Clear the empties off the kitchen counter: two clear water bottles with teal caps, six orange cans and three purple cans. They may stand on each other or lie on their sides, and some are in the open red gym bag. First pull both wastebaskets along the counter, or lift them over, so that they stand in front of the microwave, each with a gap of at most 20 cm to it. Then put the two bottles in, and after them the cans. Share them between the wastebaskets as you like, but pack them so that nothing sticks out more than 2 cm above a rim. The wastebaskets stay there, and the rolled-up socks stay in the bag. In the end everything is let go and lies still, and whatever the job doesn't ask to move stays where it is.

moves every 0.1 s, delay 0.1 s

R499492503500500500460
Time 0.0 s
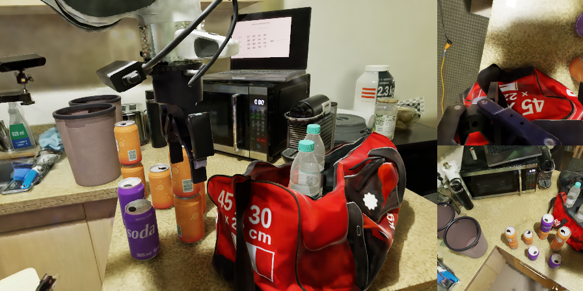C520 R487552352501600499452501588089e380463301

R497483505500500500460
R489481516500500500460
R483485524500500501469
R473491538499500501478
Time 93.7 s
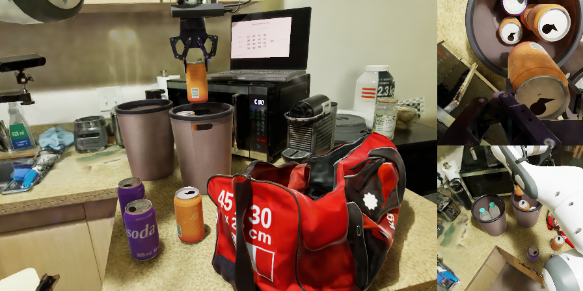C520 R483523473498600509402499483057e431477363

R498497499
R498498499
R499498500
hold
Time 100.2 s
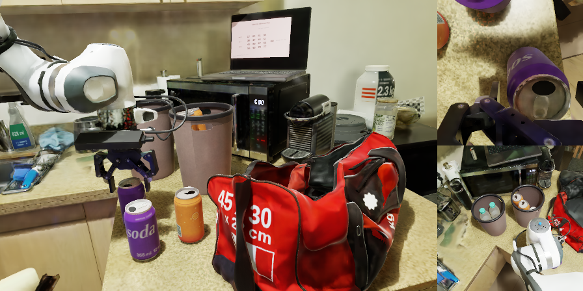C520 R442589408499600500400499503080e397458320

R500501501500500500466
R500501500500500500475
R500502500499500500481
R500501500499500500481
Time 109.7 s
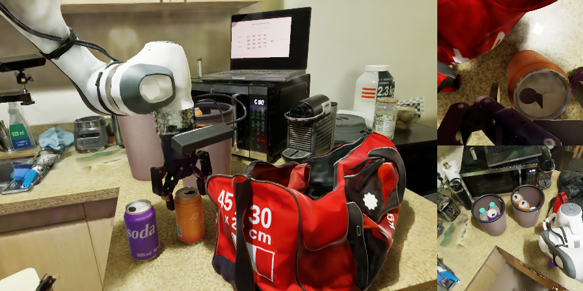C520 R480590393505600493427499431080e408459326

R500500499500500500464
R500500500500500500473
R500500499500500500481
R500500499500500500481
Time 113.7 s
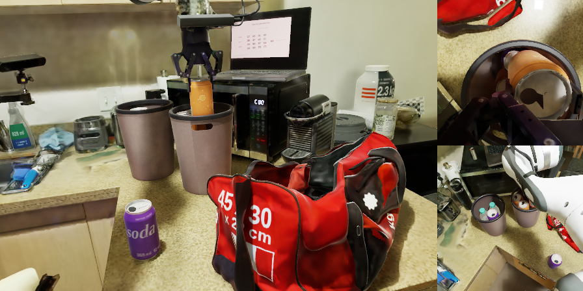C520 R488535449502600491406499467058e425469352

R501536500
R501536501
R501532501
R502528501
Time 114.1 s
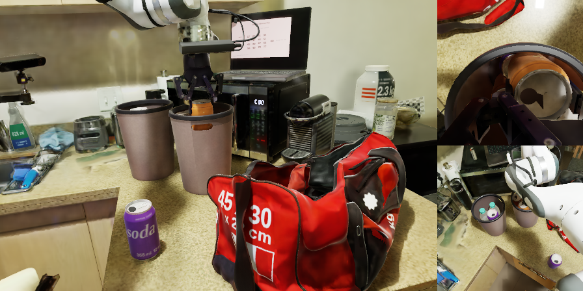C520 R487550449502600491406499467058e425469352

R502520501
R501515501
R501508501500500500515
R501503501500500500515
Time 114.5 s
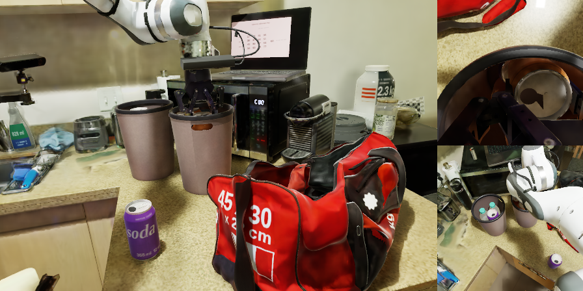C520 R487558449503600491406499467058e426469353

R502500502500500500515
R502500502500500500507
hold
hold
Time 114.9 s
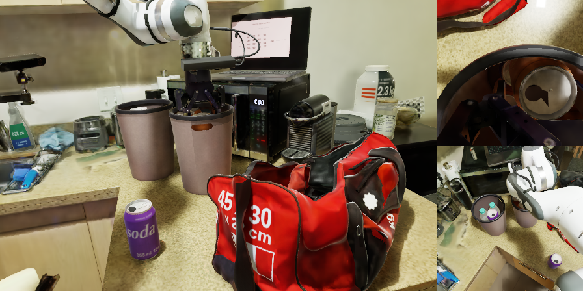C520 R488558449503600491406500467073e426469353

hold
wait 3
R500489500
R500479500
R499464499
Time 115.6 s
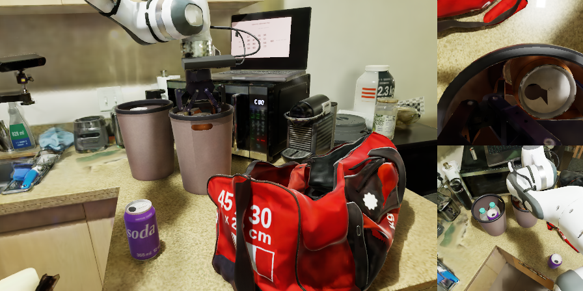C520 R488556449503600491406500467073e426469353

R498458499
R497463497500501501515
R497472495500502501515
R493488486500508501512
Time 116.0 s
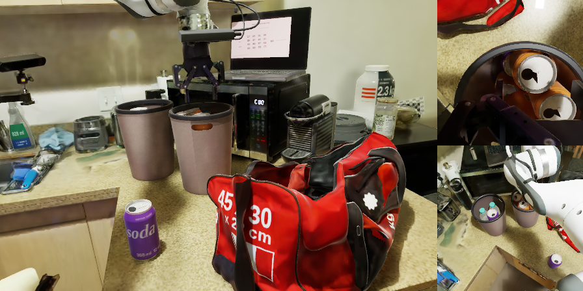C520 R488541448503600491405500468081e424468351

R488495478499513500500
R480504462499518500500
R475509454499521499500
R474518446499520499500
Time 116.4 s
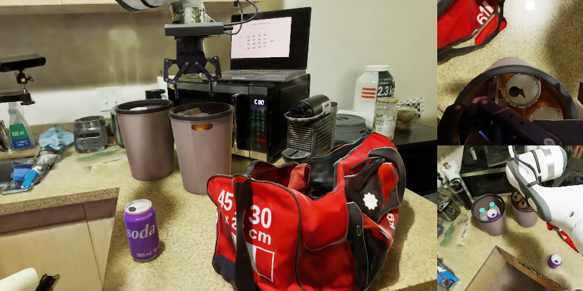C520 R483539437500599488401499489088e419464344

R474523445499518500500
R476530446498515502500
R478533447497512504500
R478536450497511503500
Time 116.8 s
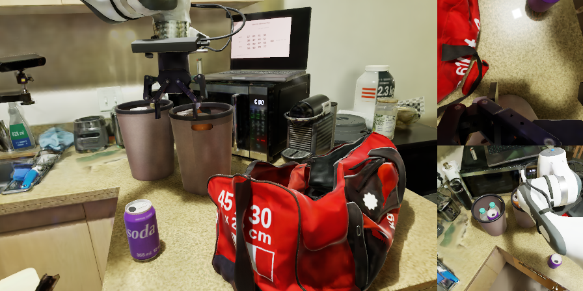C520 R473549415495599485401497514088e408459329

R478537452498512502500
R475537453500514499500
R474538454501517498500
R477535461501516497500
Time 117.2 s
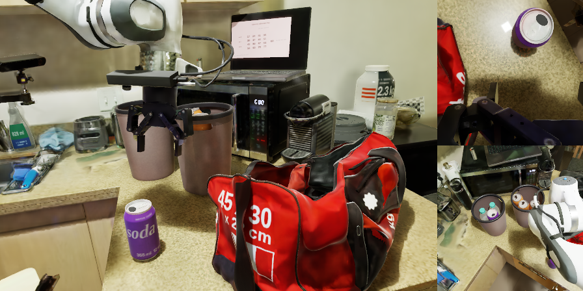C520 R464563395490598483406496533088e399458319

R480531467501515497500
R487521479501511497500
R490515485500508498500
R495506493500504499500
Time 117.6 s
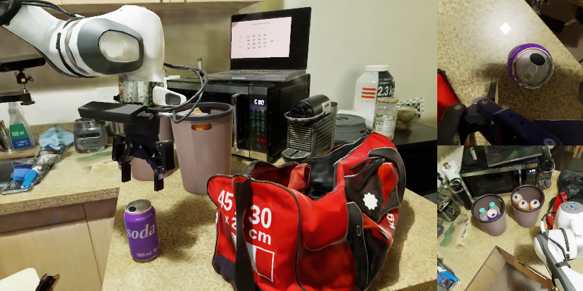C520 R457575382490598485414499551088e391459311

R498502498
hold
hold
hold
R499510498
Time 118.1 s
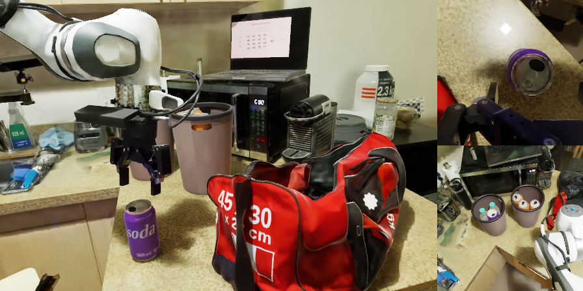C520 R456575382490598485415499552088e391460310

R499519498
R499528497
R499530497
R499524497
